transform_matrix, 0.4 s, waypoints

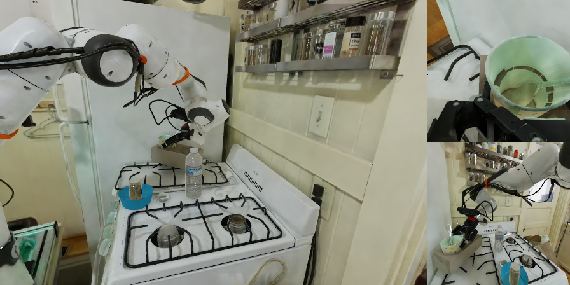R 529 416 161, -50 64 -59, 80 60 -2, 80. Camera 254 -528 482, 46 84 -30, 88 -46 5
matrix: -0.342 0.798 -0.496 0.529 0.476 0.602 0.641 0.416 0.810 -0.017 -0.586 0.161; gripper: 0.080

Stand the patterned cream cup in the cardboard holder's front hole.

matrix: -0.359 0.791 -0.495 0.530 0.468 0.612 0.638 0.419 0.807 -0.002 -0.590 0.158
